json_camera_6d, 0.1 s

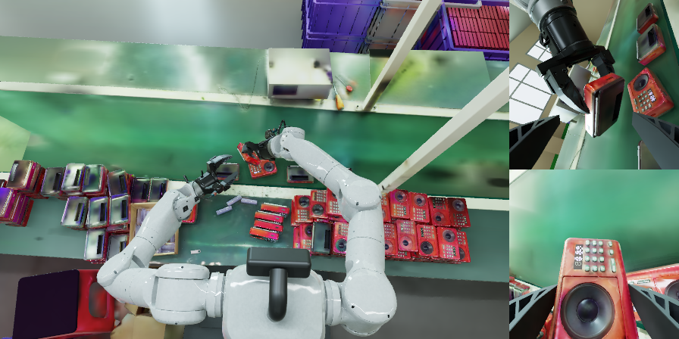R -15 -57 1318, -57 10 81, 81 25 53, 73. L -86 -15 1268, 74 -53 42, 20 76 61, 89. Camera 1315, 1 -38 -93
{"right": {"position": [-0.015, -0.057, 1.318], "rotation": [0.150, -0.963, 0.226, 0.807, 0.251, 0.535], "gripper": 0.073}, "left": {"position": [-0.086, -0.015, 1.268], "rotation": [0.642, 0.371, -0.671, 0.198, 0.765, 0.613], "gripper": 0.089}}

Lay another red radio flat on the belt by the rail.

{"right": {"position": [-0.019, -0.044, 1.297], "rotation": [0.250, -0.884, 0.396, 0.628, 0.459, 0.629], "gripper": 0.032}, "left": {"position": [-0.086, -0.015, 1.268], "rotation": [0.641, 0.373, -0.671, 0.198, 0.764, 0.614], "gripper": 0.090}}
